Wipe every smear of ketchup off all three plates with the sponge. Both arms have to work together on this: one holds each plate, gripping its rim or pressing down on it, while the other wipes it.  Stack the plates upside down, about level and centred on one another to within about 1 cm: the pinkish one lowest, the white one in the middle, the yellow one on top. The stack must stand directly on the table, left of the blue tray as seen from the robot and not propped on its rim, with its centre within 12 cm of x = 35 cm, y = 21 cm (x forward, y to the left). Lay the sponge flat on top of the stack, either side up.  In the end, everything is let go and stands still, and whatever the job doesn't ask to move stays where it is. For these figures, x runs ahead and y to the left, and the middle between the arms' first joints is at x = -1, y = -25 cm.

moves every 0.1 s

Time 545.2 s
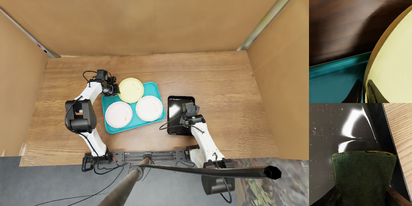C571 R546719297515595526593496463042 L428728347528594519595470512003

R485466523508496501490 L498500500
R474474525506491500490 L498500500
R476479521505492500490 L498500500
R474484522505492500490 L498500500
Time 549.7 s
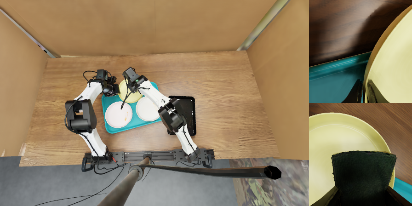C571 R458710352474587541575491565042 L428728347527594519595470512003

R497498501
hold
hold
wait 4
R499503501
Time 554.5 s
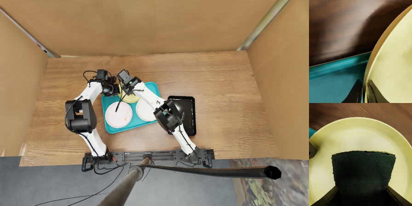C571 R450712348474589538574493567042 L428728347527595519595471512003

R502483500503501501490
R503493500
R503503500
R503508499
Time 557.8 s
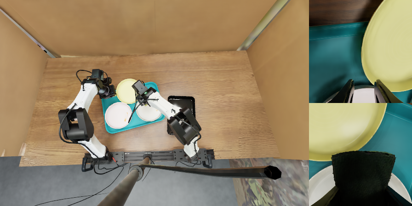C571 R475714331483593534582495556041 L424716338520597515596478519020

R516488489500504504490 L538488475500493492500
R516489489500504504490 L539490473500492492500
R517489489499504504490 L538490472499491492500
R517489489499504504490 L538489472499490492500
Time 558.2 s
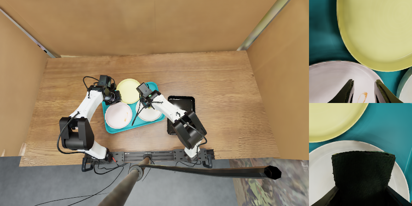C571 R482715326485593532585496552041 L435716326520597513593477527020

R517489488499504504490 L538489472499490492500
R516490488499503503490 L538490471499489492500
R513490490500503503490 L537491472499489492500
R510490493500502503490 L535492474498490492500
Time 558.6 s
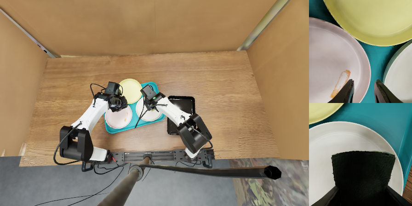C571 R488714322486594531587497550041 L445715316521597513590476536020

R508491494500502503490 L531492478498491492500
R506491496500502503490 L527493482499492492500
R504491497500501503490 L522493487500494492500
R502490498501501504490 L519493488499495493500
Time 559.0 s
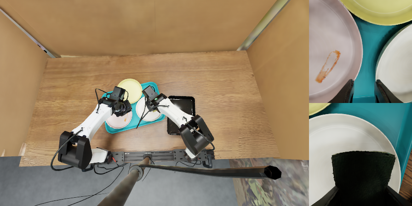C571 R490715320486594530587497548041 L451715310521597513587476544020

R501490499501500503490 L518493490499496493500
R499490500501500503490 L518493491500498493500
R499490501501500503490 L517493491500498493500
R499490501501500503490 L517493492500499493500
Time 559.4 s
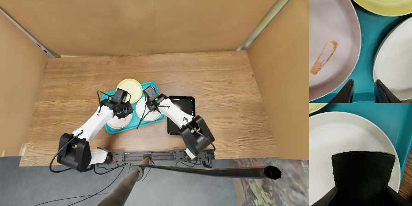C571 R490714320485594530588498548041 L453715307521597512585476548020

R499491501501500503490 L517493492500499493500
R499494500 L517493492500499493500
R499497500 L515493493500500494500
L513493496500501494500
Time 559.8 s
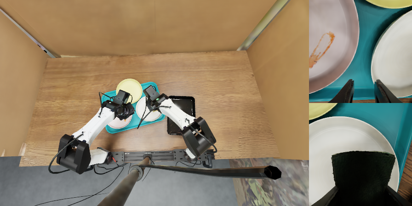C571 R490712320483594531588500548041 L455715305521597512583476550020

L511494497501501494500
L510494497501502494500
L510494497500502494500
L511494498500502493500
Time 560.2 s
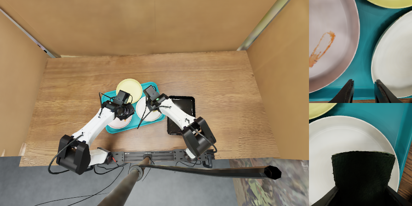C571 R490712320483594531588500548041 L455715305521597513583476550020

L510494498500502494500
L509495498500502495500
L506497498500501496500
L504499499
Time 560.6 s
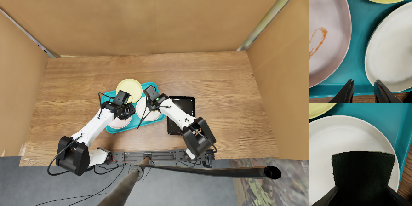C571 R490712320483594531588500548041 L457713305525596513583472549020

hold
hold
hold
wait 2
L501504500
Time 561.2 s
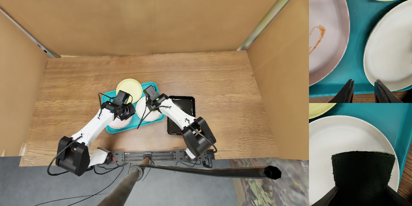C571 R490712320483594531588500548041 L458713305526596513582471549020

L502508500
L505514498500498501500
L506519498499496501500
L506524497498495501500
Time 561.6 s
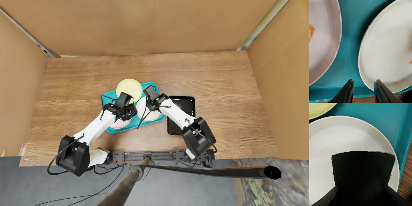C571 R490712320483594531588500548041 L461716305529594516581467548020

L505527497498494502500
L503528497497495503500
L502526498497495503500
L500523500498496504500
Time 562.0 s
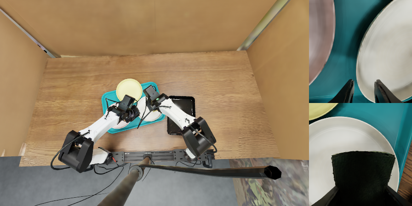C571 R490712320483594531588500548041 L464723304530594516579466551020

L498520500498497504500
L497518501498498504500
L497517501498498504500
L497517501498499504500
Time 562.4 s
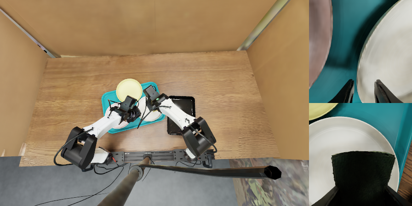C571 R490712320483594531588500548041 L465726305530594516578466553020

L497515501499499504500
L496514500499499504500
L496512500499499504500
L495510500498499504500
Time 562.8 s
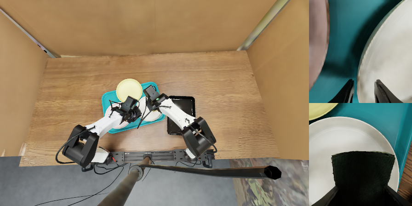C571 R490712320483594531588500548041 L466728305529594516578466553020

L495509500499499504500
L495508500499499504500
L495508500499499504500
L495508500499499504500
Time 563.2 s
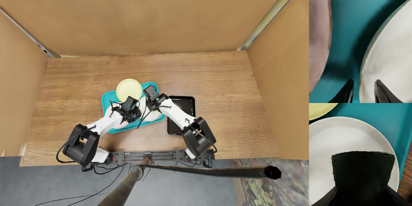C571 R490712320483594531588500548041 L465729305528595516578468553020

L496507500499499503494
L498504501500500502494
L499502501500500501490
L500501501500500500493
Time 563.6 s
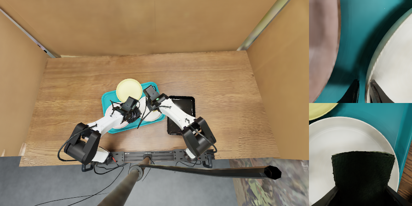C571 R490712320483594531588500548041 L464731305526595515579470554009

L501500501500500500491
L500500500500500500494
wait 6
R500504500
R499507500500499500490
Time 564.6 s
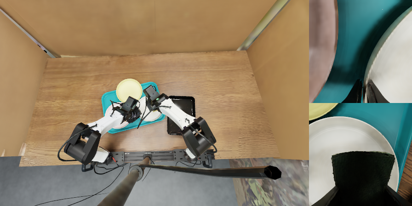C571 R489712320483594531588500548041 L465730305526595516579469554003

R498514500500497500490
R498520499500496499490
R501529495498495498490
R504538490495494496490
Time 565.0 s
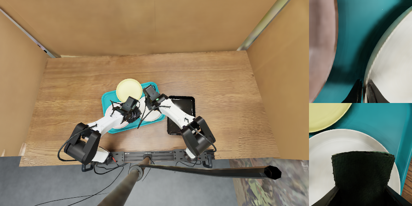C571 R487713323480591535586500550041 L465730305526595516579469554003

R505543488494495496490
R505543489495496497490
R506541489495497497490
R507539488495498497490
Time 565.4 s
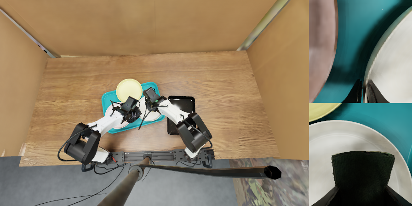C571 R487721323479592534585500553041 L465730305526595516579469554003

R505533492495499497490
R503528495495499497490
R494522499496499497490
R485516503497499498490
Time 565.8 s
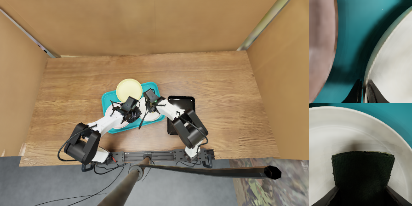C571 R487727323481593531585500553041 L465730305526595516579469554003

R488509504
R496510497
R508510489
R515510484
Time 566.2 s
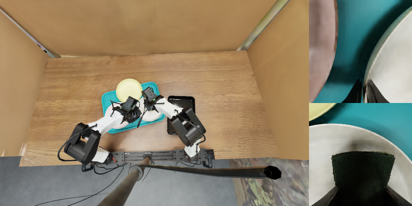C571 R485727325480593532585500553041 L465730305526595516579469554003

R513510474
R511509466497499498490
R504510466498499498490
R498510467
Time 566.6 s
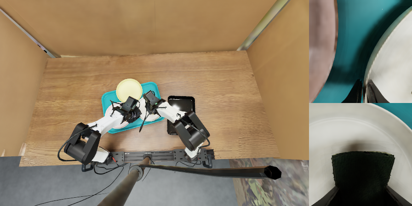C571 R486727319479593532584500554041 L465730305526595516579469554003

R502509482
R509510496497501498490
R511509508498501498490
R508509515498500498490
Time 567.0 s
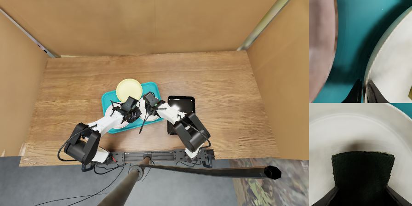C571 R487727319479593532585501553041 L465730305526595516579469554003

R501506509498499498490
R495503499498498498490
R493492491498498498490
R493482490
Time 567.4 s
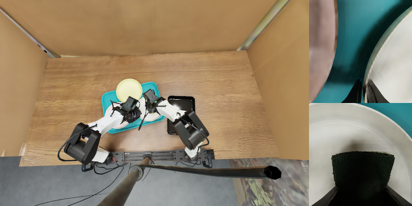C571 R487727321481594530585500553041 L465730305526595516579469554003

R492469492
R491456497
R491448502504500503490
R491448502503500503490 L500499500
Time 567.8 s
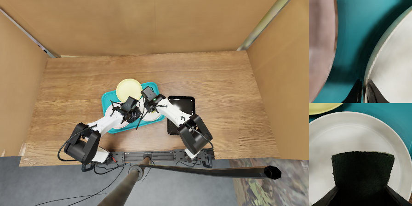C571 R486714319483595528584500554041 L465730305526595516579469554003

R493451500503500502490 L501493500
R493453499502500502490 L501486499
R493458499502500502490 L502474500
R493463500503500502490 L503463502
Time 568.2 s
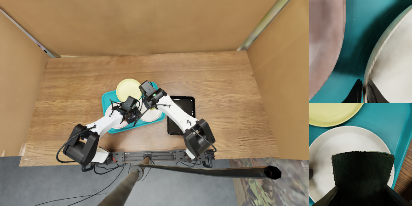C571 R486701319483595528585500553041 L464729304525596513579472555003

R494477498502500502490 L503455508504501498497
R495487497 L503449515506502496497
R496494497 L495457529509505495497
R496496497 L487466539512509494497
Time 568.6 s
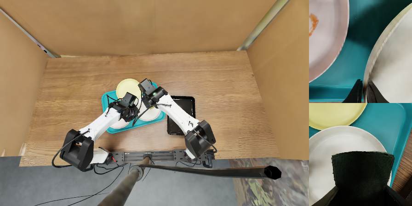C571 R485696320482594529585500553041 L462719303521597510580477555003

R496496497 L482476537510510495497
R496496496 L481483534508513495497
R497496497 L482487535508515495497
R499496499 L480489537508516495497
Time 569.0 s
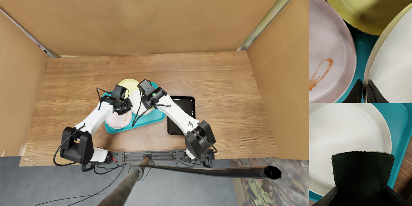C571 R484696319481594529585500553041 L450717315522597514584474548003

R500497500 L479488537508517495497
L479488539509517494497
L479487539509517494497
L479488538509517495497
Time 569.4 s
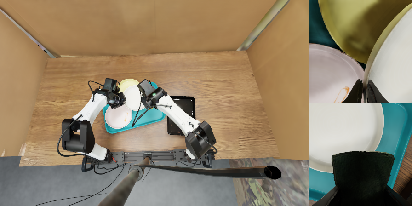C571 R484695319481594529585501553041 L440718325524596513589473537003

L479487539510517495497
L480487537510516495497
L487487529509513495497
L491487526509512495497
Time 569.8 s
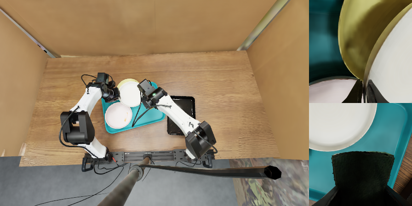C571 R484695319481594529585501553041 L432718333526596513592472526003

L493487524508511494497
L492487524508509494497
L492488522507507495497
L495487519507507495497
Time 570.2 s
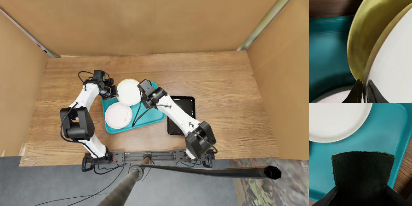C571 R484695319481594529585501553041 L428718337527595513594471520003

L497487518507506495497
L497487517507505495497
L498487517506504495497
L497488516506504495497
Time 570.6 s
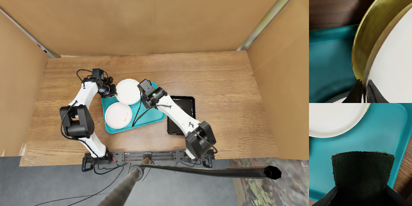C571 R484695319481594529585501553041 L426718340528595513594471516003

L497488517506504495497
L499488514506503495497
L501487513506503495497
L503487511506502494497
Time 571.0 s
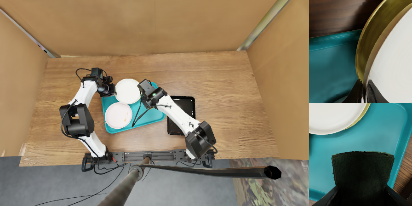C571 R484695319481594529585501553041 L425718341528595513594471515003

L503487511506502494497
L502488511506501495497
L502488511506501495497
L502489510505501496497
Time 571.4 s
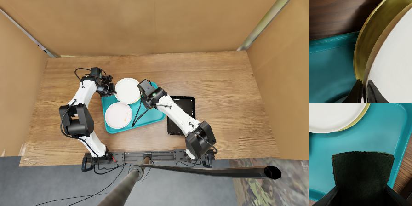C571 R484695319481594529585500553040 L425717342530594515594468513003

L502491508504501497497
L502494505503501498497
L501497502
hold
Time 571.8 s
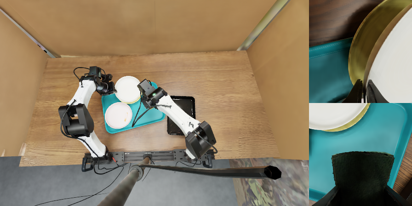C571 R484695319481594529585500553040 L426715344533593517593465511003

hold
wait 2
R496501498 L499502500
R492502497500501500490 L499505501
R486504494500503500490 L499512501
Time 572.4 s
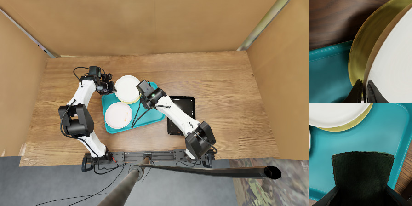C571 R483695318481594529584500554040 L426715345533593518593465511003

R482506493500505500490 L499518499
R479510493499507500490 L499524496497500500497
R479513495499508499490 L500530492494500500497
R479517495498509498490 L500528490493500500497
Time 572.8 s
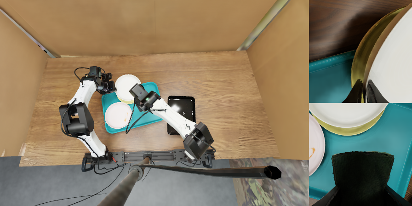C571 R475694315480593532586501551040 L425718347533592522593465510003

R480519495498509498490 L501523490494500500497
R480518495498509498490 L501517490495500500497
R480518495498509498490 L500515490495500500497
R480518494498509498490 L500515490495500500514
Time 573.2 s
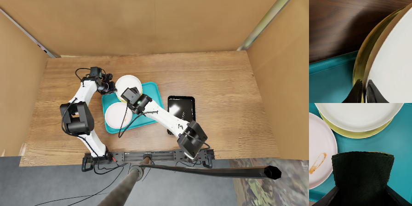C571 R467695312482593533588501547040 L425719348533592521593465510004

R481519494498509498490 L501515490495500500508
R482520494498509497490 L500514490495500500514
R482520494498509497490 L500512491496500500507
R481520494498509497490 L498503493497500500505
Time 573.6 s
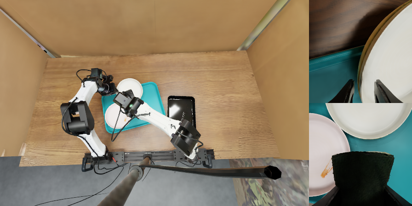C571 R460697309484593534591501541040 L425722346533593518593465511019

R481520494498509497490 L496495495
R481519494499509497490 L491481494
R481520494499509497490 L488469495
R481520495499508497490 L485458498504502501500
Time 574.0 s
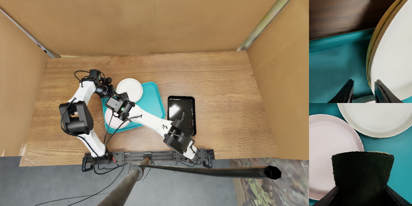C571 R452699306486593534593501536040 L423721340534594511593465514020

R482521497499508497490 L484450502507504502500
R486523500499507497490 L485457498507511503500
R489525502499505497490 L485468495506517503500
R492526504499504497490 L485481490505522503500
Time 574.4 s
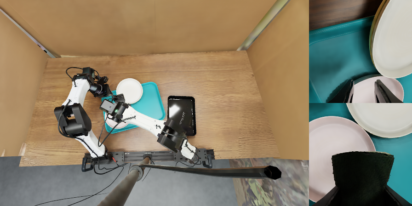C571 R446701305487593535595501532040 L418714337534594506594466506020

R492526505499503497490 L485488488504525504500
R490526505499502497490 L484493487503527504500
R489526505500502497490 L483496486502528505500
R489526505500501497490 L482500486501527505500
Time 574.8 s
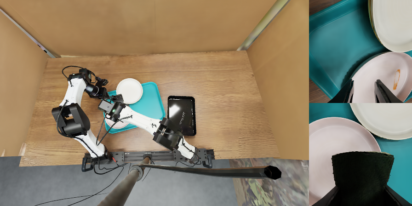C571 R444704306488593534595501531040 L415712331535594498593465486020

R491525505500501497490 L482501488501524505500
R493523505499501497490 L484500491501521505500
R494521504499502497490 L486499493501518505500
R495521504499502497490 L487498495501515505500
